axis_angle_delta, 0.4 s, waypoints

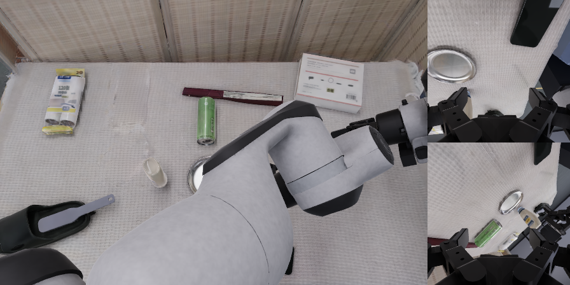R 523 -282 180, -1 80 -60, -69 43 59, 85. L 371 -73 157, -12 56 -82, -99 -4 12, 85. Camera 226 -1 861, 40 1 -92, 0 -100 -1

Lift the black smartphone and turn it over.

right position: 0.0 0.0 0.0; gripper: 8.5
left position: -10.1 -7.3 -9.9; rotation: -0.87 -0.17 -0.46 27.0
